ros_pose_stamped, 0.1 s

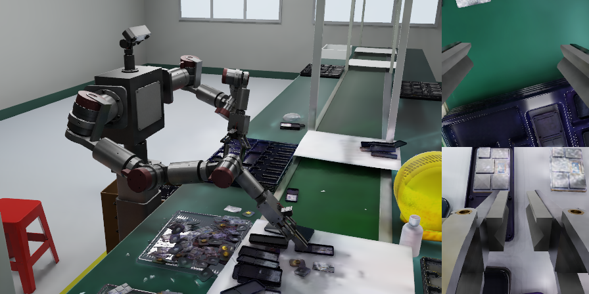R 759 -358 35, 67 9 -74, 14 -99 1, 16. L 375 80 109, -8 -23 -97, -95 30 0, 70. Camera 937 -1617 820, -32 88 -34, 94 34 0
right_pose: {position: {x: 0.7592, y: -0.3579, z: 0.0350}, orientation: {x: -0.930, y: -0.068, z: -0.360, w: 0.024}}
right_gripper: {position: 0.0158}
left_pose: {position: {x: 0.3749, y: 0.0802, z: 0.1092}, orientation: {x: 0.586, y: -0.801, z: 0.072, w: 0.100}}
left_gripper: {position: 0.0701}

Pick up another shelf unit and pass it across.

right_pose: {position: {x: 0.7593, y: -0.3589, z: 0.0331}, orientation: {x: -0.930, y: -0.068, z: -0.361, w: 0.025}}
right_gripper: {position: 0.0148}
left_pose: {position: {x: 0.3747, y: 0.0802, z: 0.1092}, orientation: {x: 0.586, y: -0.801, z: 0.072, w: 0.100}}
left_gripper: {position: 0.0718}
